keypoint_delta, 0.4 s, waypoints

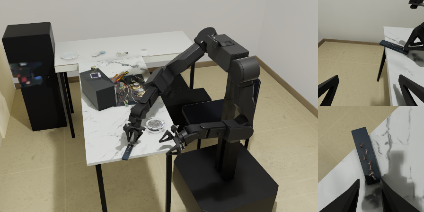R -151 1172 1366, -23 89 -39, -86 0 52, 35. L 29 1138 1280, -88 35 -31, -34 -2 94, 99. Camera 1213, 0 56 83, 100 0 0

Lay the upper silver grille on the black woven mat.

R572470622456502513483502555 L501501498
